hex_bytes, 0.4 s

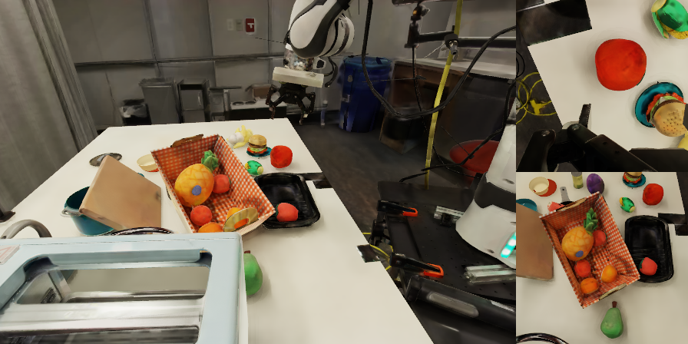R 87 277 852, -15 99 8, -97 -16 16, 88. Camera 434, -1 48 88, 100 2 0

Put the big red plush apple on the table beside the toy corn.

8057FB7F4800800800000
